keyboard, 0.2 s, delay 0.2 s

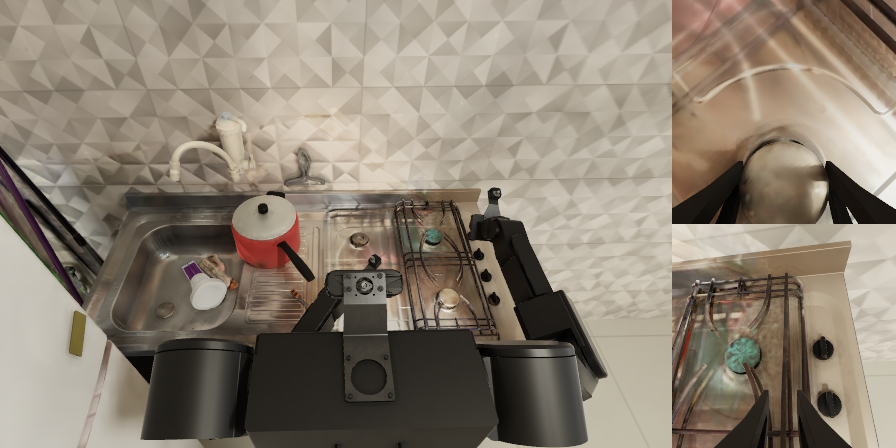R 392 822 778, -10 66 74, 99 14 1, 19. L 80 937 621, 35 85 41, 77 0 -64, 57. Camera 1092, 0 72 69, 100 0 0

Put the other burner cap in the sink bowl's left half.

L> a13 r3 s18 q4 l1 x40
